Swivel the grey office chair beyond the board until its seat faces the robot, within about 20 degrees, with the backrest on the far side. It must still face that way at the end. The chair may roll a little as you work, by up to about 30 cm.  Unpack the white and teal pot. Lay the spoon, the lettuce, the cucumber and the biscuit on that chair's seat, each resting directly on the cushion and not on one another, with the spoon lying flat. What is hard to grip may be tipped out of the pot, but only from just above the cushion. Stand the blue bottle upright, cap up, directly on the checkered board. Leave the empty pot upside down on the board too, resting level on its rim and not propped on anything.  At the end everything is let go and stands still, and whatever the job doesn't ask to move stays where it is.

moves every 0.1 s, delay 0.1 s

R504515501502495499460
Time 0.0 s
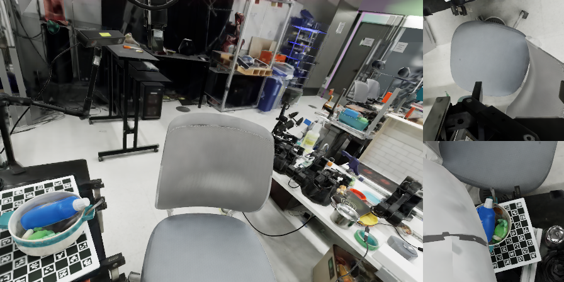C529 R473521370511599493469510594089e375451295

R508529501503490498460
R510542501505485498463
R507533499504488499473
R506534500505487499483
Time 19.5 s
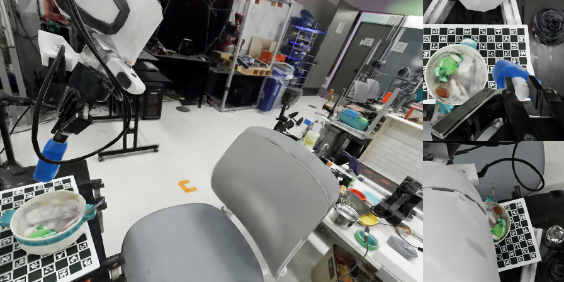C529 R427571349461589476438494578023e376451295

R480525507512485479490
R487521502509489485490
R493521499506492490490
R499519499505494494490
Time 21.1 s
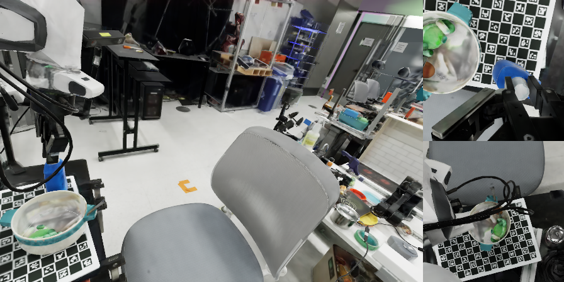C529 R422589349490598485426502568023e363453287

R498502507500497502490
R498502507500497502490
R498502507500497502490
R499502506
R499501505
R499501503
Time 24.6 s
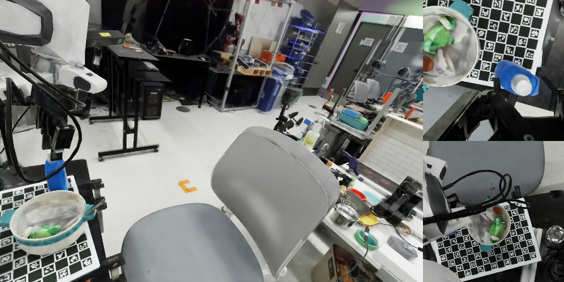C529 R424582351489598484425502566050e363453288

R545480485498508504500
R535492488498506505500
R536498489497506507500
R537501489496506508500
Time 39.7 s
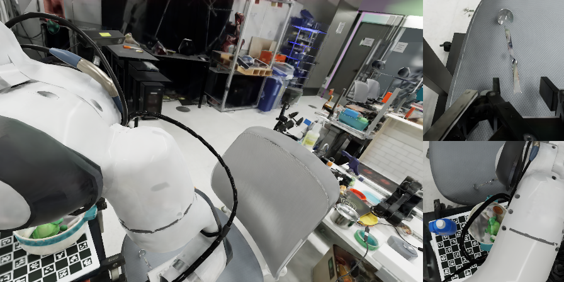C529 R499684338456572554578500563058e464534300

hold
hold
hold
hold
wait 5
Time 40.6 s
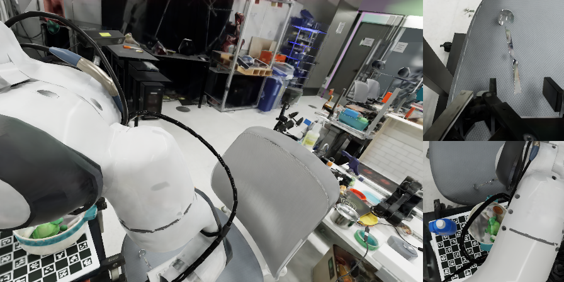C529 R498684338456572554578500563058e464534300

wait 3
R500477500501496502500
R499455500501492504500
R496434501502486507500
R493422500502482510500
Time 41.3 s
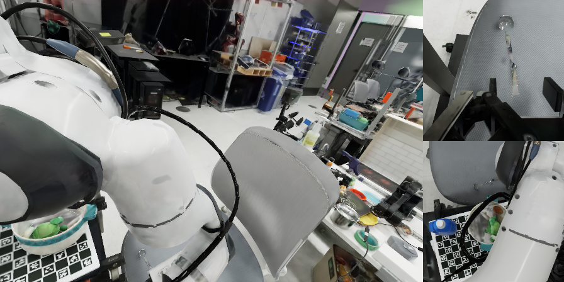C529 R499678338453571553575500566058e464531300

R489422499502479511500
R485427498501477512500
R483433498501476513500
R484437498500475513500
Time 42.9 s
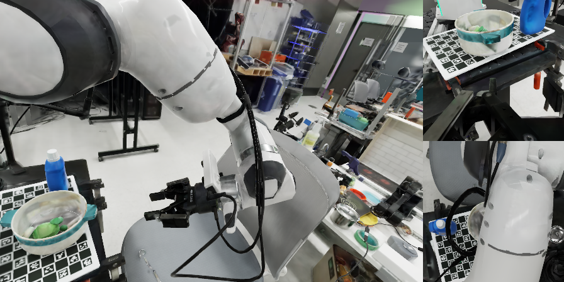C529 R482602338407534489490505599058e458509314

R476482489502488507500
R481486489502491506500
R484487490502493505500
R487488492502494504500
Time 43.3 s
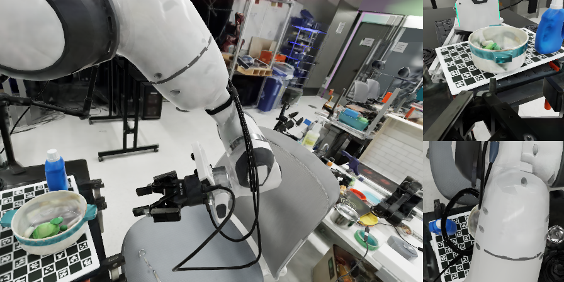C529 R474598335407529479479503598058e456505316

R489488494502494503500
R490489495501494503500
R491490496501494502500
R492491496501495502500
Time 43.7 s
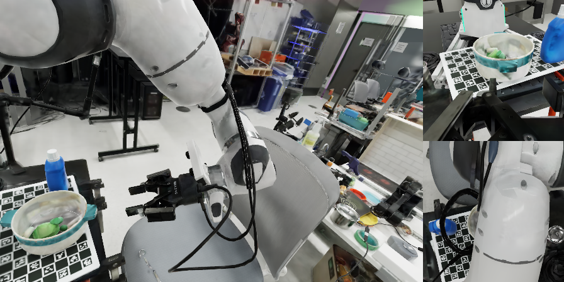C529 R471596334407527475475501597058e455502316

R495493497501496502500
R498494498501497501500
R500496499501498501500
R501496499
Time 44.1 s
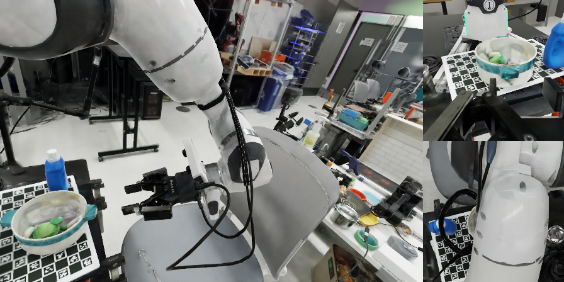C529 R470595333407526474473501596058e455501317

R501496499
R501496499
R501496499
R501497499
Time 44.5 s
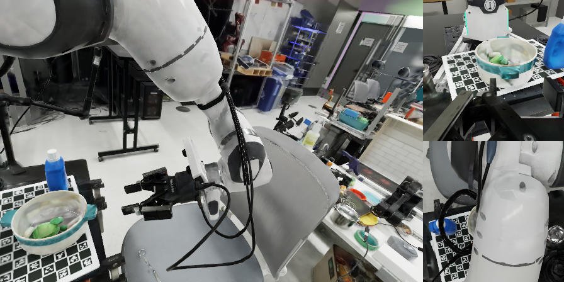C529 R470595333407526474473500596058e454501317

R500497499
hold
hold
hold
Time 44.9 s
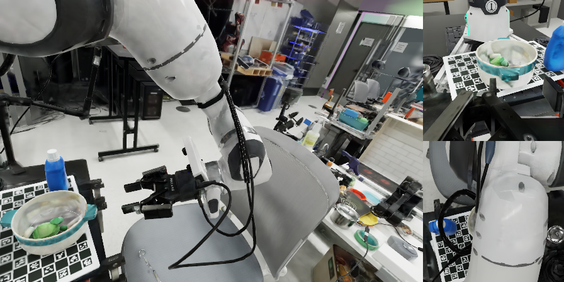C529 R470594333407526473472500596058e454500317

hold
hold
hold
hold
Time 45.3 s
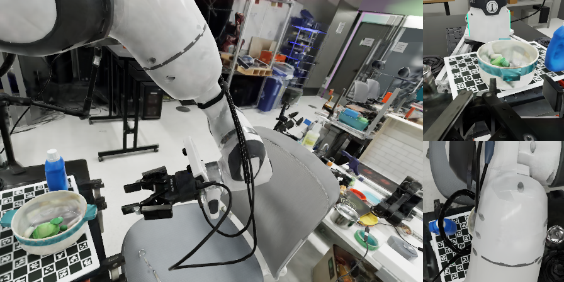C529 R470594333407525473472500596058e454501317

hold
R495506499499500506500
R488511497497500512500
R483517496495500517500
R482524496494500520500
R482528496494500521500
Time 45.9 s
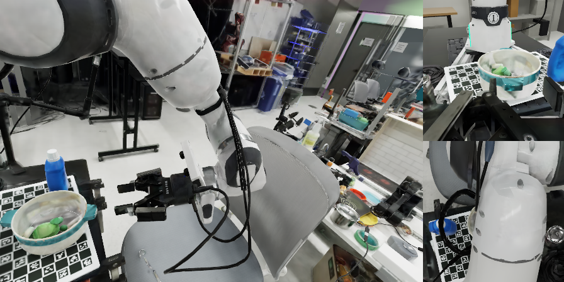C529 R465595331405512471471500596058e456506318

R483528497494500521500
R490522499496501515500
R491517500497501510500
R492512501499501506500
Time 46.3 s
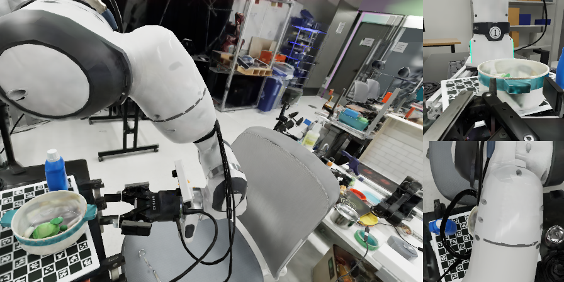C529 R459601329405493470470500595058e459517319

R491507501499501503500
R491506501500501503500
R489505500
R488506500
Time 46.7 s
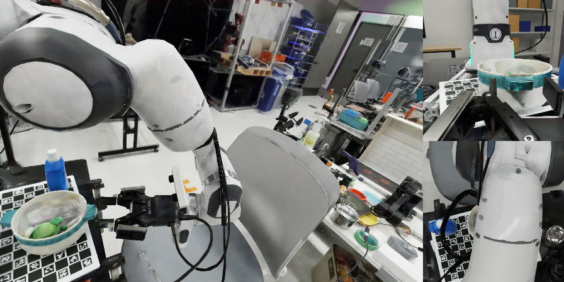C529 R457602328405491470470500595058e459520319

R487506499500502502500
R487507499500502502500
R487507500
R490507501
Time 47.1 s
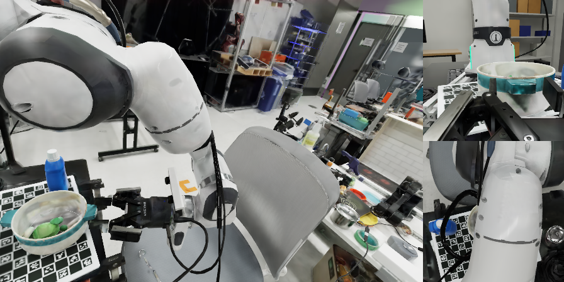C529 R455602327406487470470500595058e459520319

R493507502
R495507503
R495507503
R496507503
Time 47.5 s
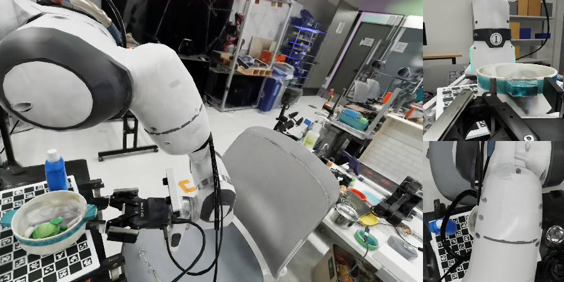C529 R453602327406486470469500595058e459520319

R496507503
R496506503
R497503503
R498501502
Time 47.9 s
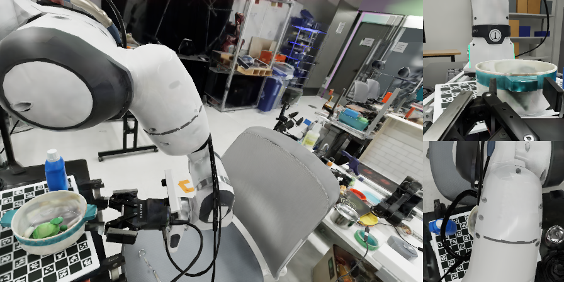C529 R453604327405488470470500595058e459520319

hold
hold
hold
hold
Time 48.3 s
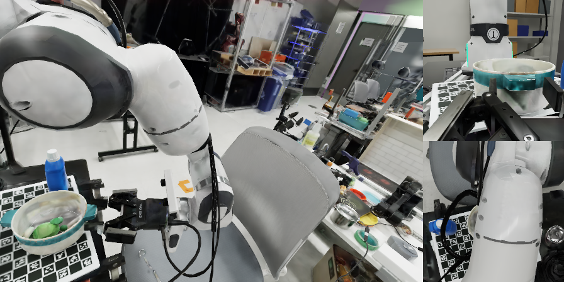C529 R452604328405488471471499596058e459519319

R500500500499500500460
R500500500499500500460
R500500501499500500460
R500500501499500500460
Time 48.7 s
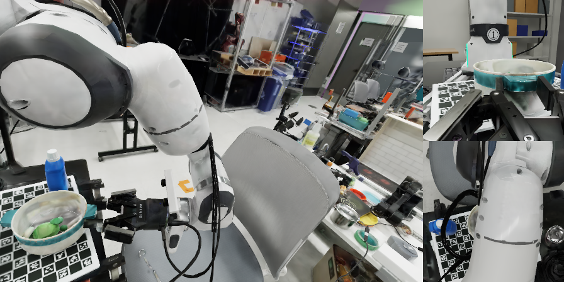C529 R452603327405488472471499596036e459519319

R500500501499499500464
R500500501499499500464
R500500501499499500464
hold
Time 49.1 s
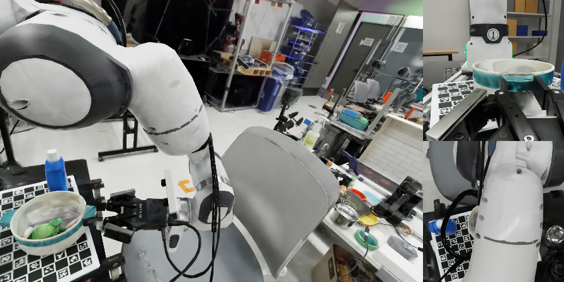C529 R452603327405488472471499596036e459519319

hold
hold
hold
hold
hold
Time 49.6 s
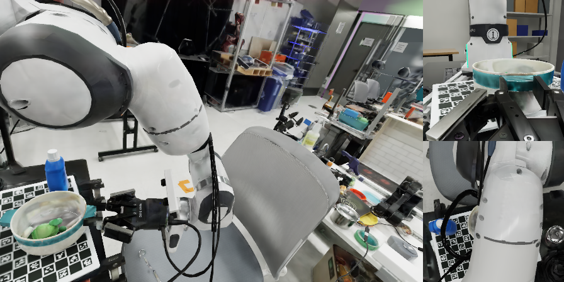C529 R452603328405488471471500596036e459519319

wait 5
R507488499501506500490
R514475499500511500490
R523469500500519498490
R531467501500524496490
R535472501500527494490
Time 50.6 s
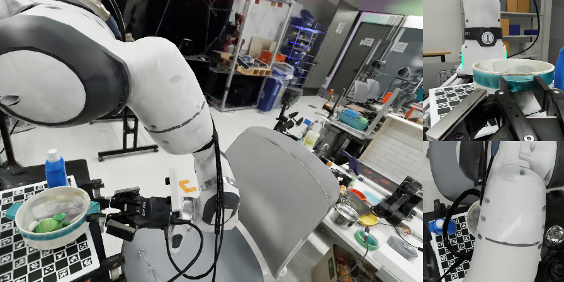C529 R455600328403489479479501598036e460517316

R536477502500528493490
R535482504499528493490
R534486506499527492490
R534492509499527491490
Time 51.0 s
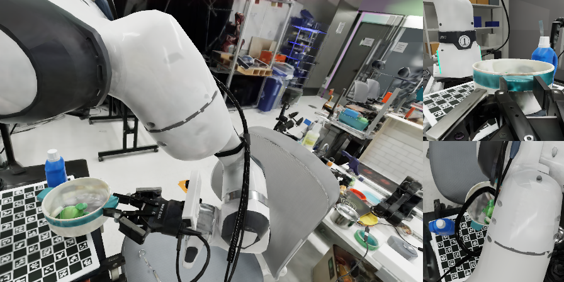C529 R467593329401497510510502599036e461512306

R534495511498526490490
R534499515497526490490
R533501517496526489490
R531506522495526489490
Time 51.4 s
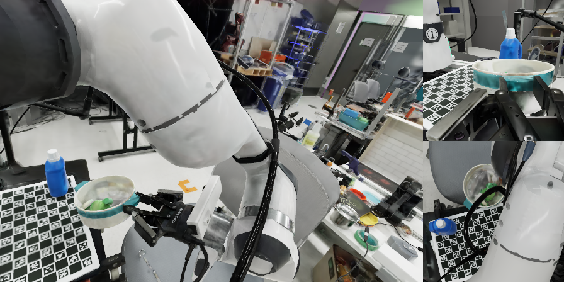C529 R478594333407508535535501594036e460508300

R530509524494525489490
R528514527493524489490
R526518529492523489490
R518514523493518492490
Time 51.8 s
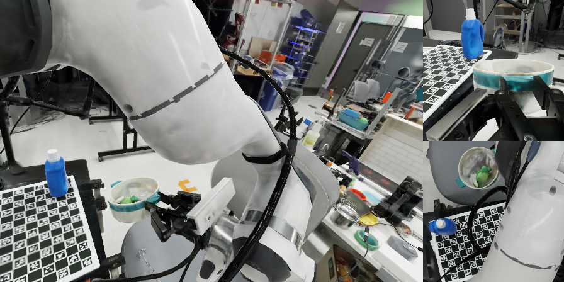C529 R487598341417520553554501584036e459504299

R515518522492515493490
R514523523491514493490
R516527524490514493490
R514531524489512494490
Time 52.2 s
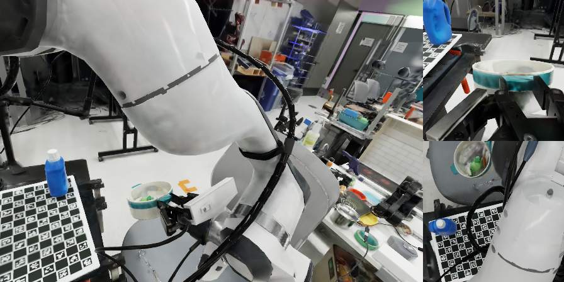C529 R493605348428530563566502575036e458501300

R512534523488511495490
R512536522487510495490
R509527515490508496490
R509530514490507497490
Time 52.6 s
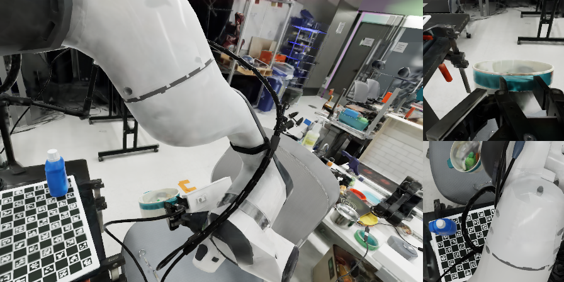C529 R497617358437542565574506567036e457501305

R510534514490507497490
R512540517489508497490
R509534513491506498490
R510536514491506497490
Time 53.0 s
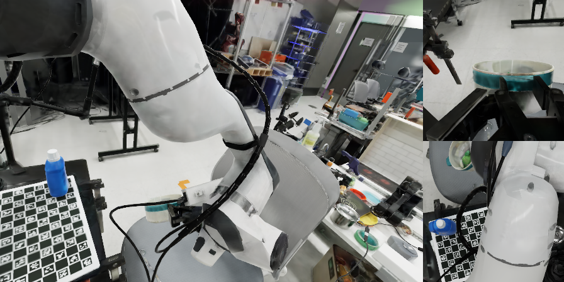C529 R499624362441550564577510563036e457502309

R513538515490507497490
R516542517489508496490
R514533513491506497490
R515534517489507498490
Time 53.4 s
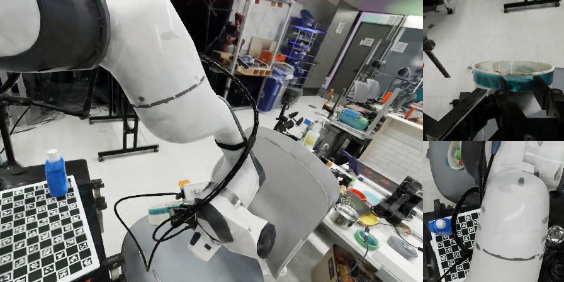C529 R500634368446557562581514557036e457506314

R516535519487509499490
R517533519487510499490
R515531519486510500490
R513527518486511501490
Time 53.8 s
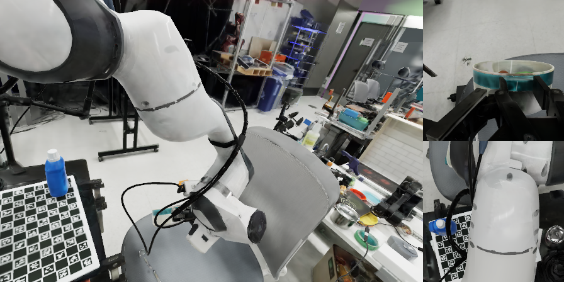C529 R503643374451565559585520549036e457509320

R513523515486511501490
R512518509490508501490
R511515507491507501490
R512514505492507500490
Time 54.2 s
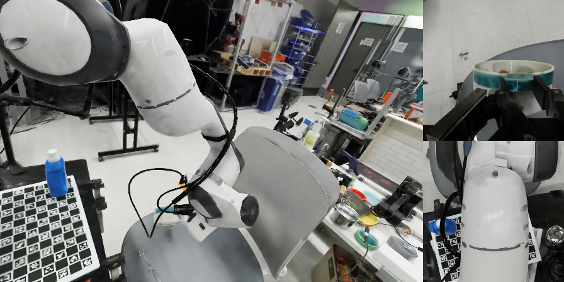C529 R504648381455571554589528537036e455512326

R511513504493507500490
R510513504493506500490
R509512504494505500490
R510512504494505500490
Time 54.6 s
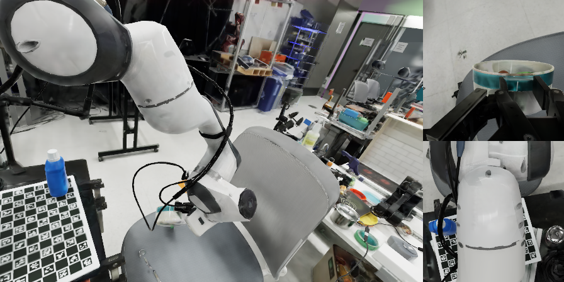C529 R505650383457574552590531530036e454513328

R510512504494505500490
R509511502495504499490
R509509499497503499490
R508507498
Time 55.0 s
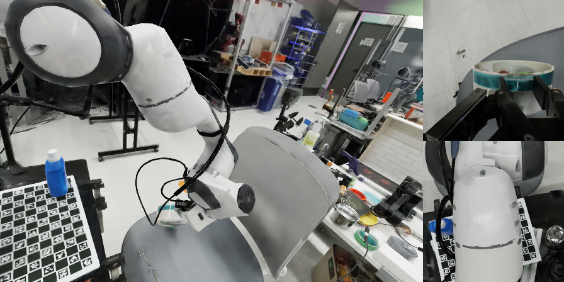C529 R505652385458576550591533526036e454514330

R508506496
R508506496
R508506497
R506505498
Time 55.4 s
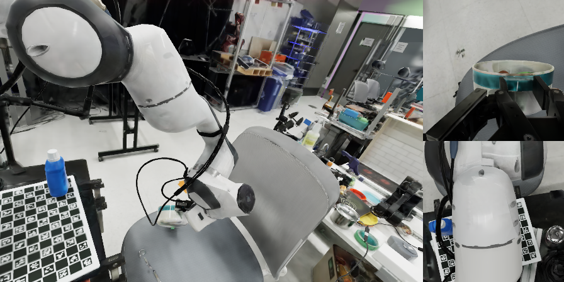C529 R506652384458576550591533525036e454514330

R504504499
R502502500
hold
hold
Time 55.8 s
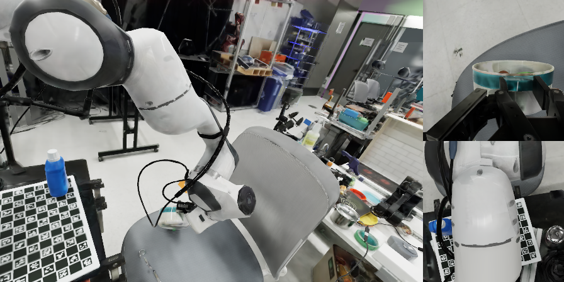C529 R507654384459577550591533524036e454516331

hold
R498500502496505504490
R497500505492510508490
R496501507489515511490
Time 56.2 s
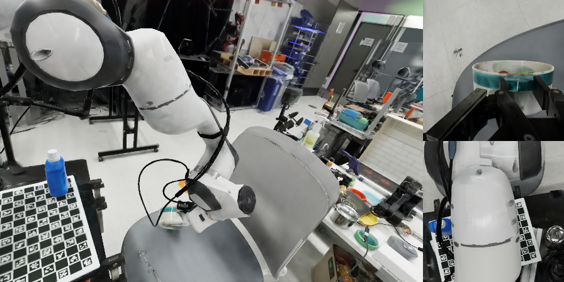C529 R507654384460577549591535520036e453516332

R495501509487516513490
R495501510486517514490
R496501510486518515490
R496500509486518515490
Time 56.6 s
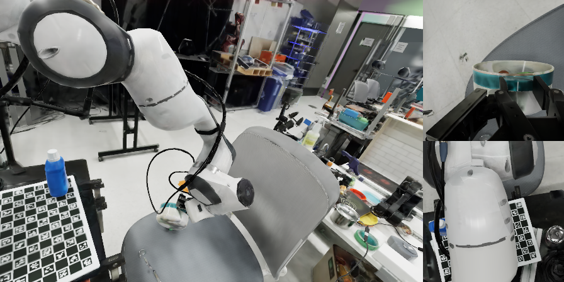C529 R507654387459579547589546500036e452517334

R497500508487518515490
R498499508486518515490
R499499508486518515490
R500499508486518515490
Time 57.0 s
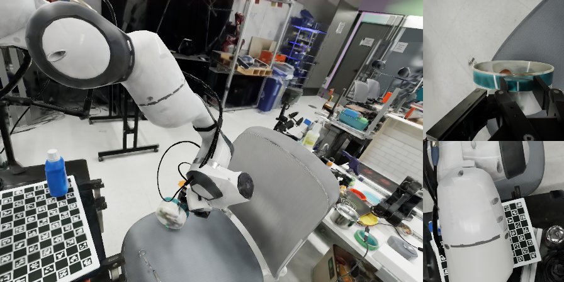C529 R507654390458580544580555476036e451519337

R501500508486518515490
R504500501485518515490
R507501494485518514490
R512501478486516513490
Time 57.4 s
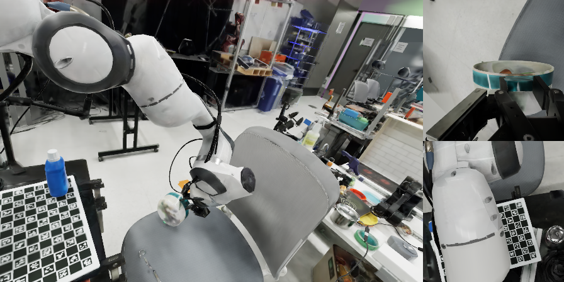C529 R508654393457580541563559450036e450522339

R515501464487514511490
R515500460489510510490
R515499455491509509490
R516498454492509509490
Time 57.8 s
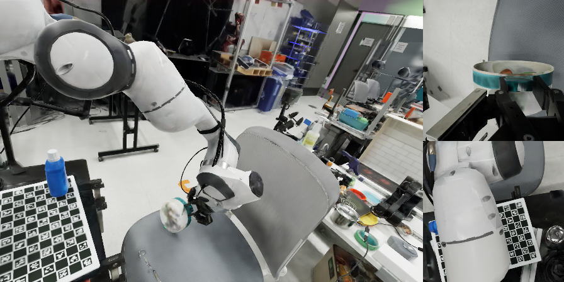C529 R513655384456582538551557436036e452525337

R517498451492509509490
R511498462494506508490
R511498462494506508490
R512499461493507508490
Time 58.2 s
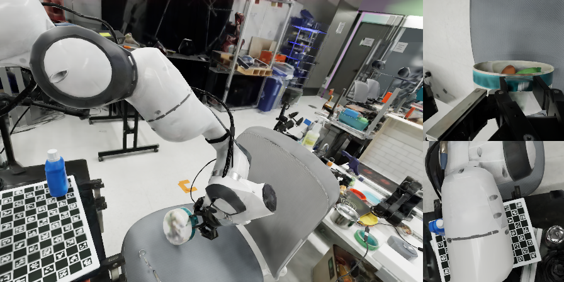C529 R519655373456582537542555428036e454527333

R514499455492508508490
R511498464494506507490
R511498461494507507490
R512498459493507507490
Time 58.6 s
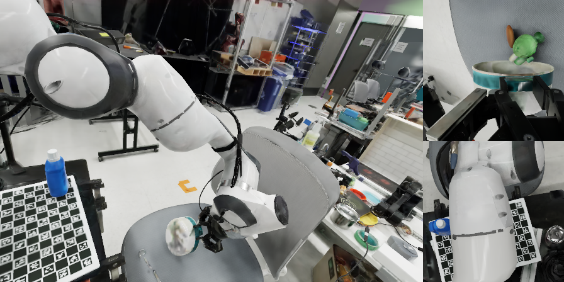C529 R523655364455582536534552422036e456529329

R515499453492508508490
R511499462494506507490
R512500465492509508490
R512500466490512509490
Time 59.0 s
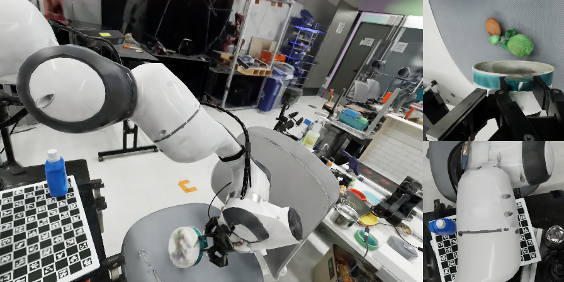C529 R528655352455582534523548415036e459532324

R509485474486510503490
R507471480484506497490
R501454489485499490490
R495441496485494485490e466421550
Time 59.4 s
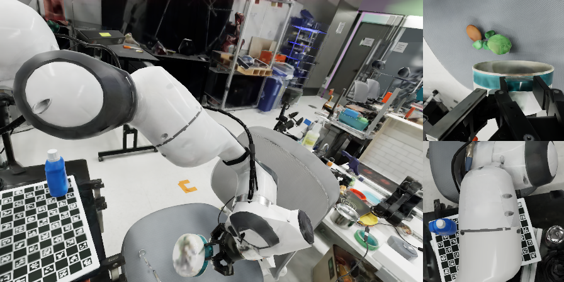C529 R532653347458586528516538409036e458531325

R486432498486491483490e456412554
R480430497487489483490
R475433494489488483490
R473437489490487483490
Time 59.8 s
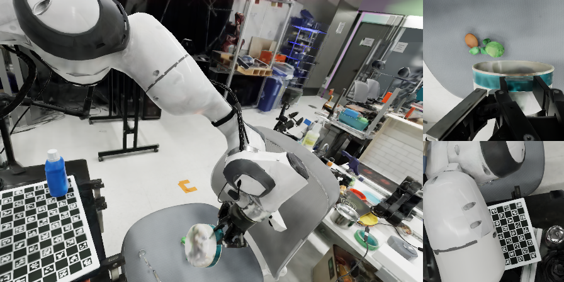C529 R537633351478597509532516407036e447512340

R472456485494491490490
R473475483497494496490
R477490482500497500490
R483498481
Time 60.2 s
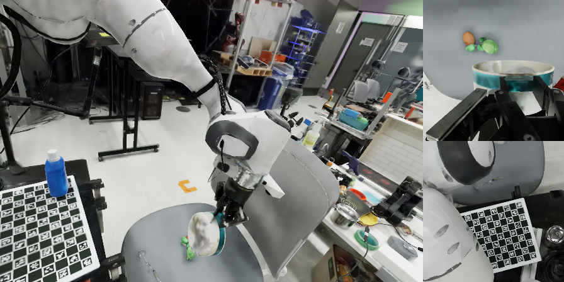C529 R533622352488599502539507408036e437500346

R487499483500498502490
R488498487500497502490
R491496492
R493496497
